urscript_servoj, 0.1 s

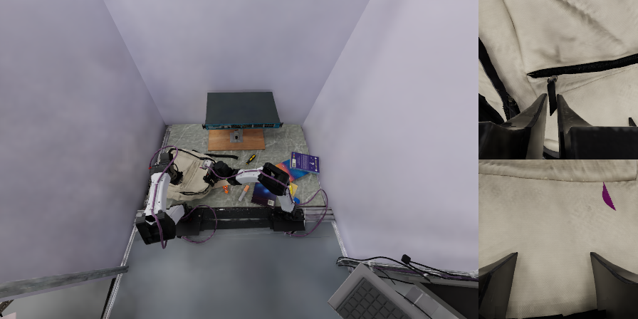R joints 62 117 68 21 -10 -5, 231 184 69, 26 84 -47, 95 -30 -1, 70. L joints 11 58 48 -63 -9 -56, 182 338 125, 25 21 -94, 91 -40 15, 10. Camera -180 12 975, 51 -3 -86, -2 -100 3
servoj([1.0780, 2.0503, 1.1788, 0.3690, -0.1660, -0.0798]) # right
rq_move(52) # right
servoj([0.1897, 1.0089, 0.8317, -1.1032, -0.1647, -0.9695]) # left
rq_move(226) # left

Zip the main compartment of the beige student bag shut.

servoj([1.0567, 2.0372, 1.1639, 0.3276, -0.1480, -0.0841]) # right
rq_move(50) # right
servoj([0.1824, 1.0081, 0.8389, -1.1165, -0.0912, -0.9712]) # left
rq_move(255) # left
